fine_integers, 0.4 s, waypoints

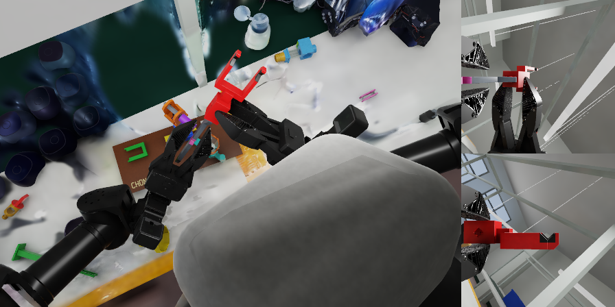R 317 -13 378, 62 67 41, 75 -36 -56, 30. L 315 33 321, 42 -71 56, -63 -67 -39, 24. Camera 145 34 873, 19 -7 -98, -34 -94 0
31714,-1343,37808,-12775,-1066,-14610,2985,31479,3315,32127,9235,-8876,23273,2413

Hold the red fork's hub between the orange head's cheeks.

31710,-1341,37803,-12774,-1057,-14609,0,31433,3259,32183,9211,-8873,23258,0
